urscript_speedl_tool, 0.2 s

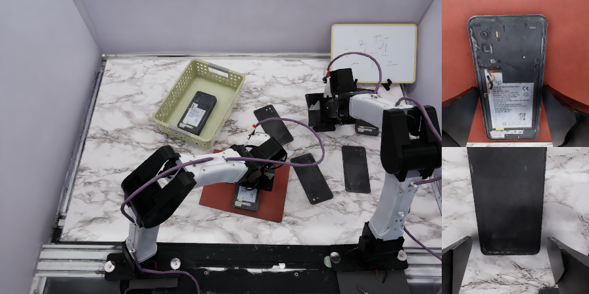R 326 920 604, -2 87 49, 100 0 6, 92. L 66 918 392, 10 90 43, 98 -1 -21, 75. Camera 940, -2 87 49, 100 2 0

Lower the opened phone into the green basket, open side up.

speedl(in_tool([0.048, 0.006, -0.088, 0.00, 0.01, 0.01]), a=5) # right
rq_move(0) # right
speedl(in_tool([0.056, 0.002, -0.105, -0.02, 0.02, -0.01]), a=5) # left
rq_move(86) # left
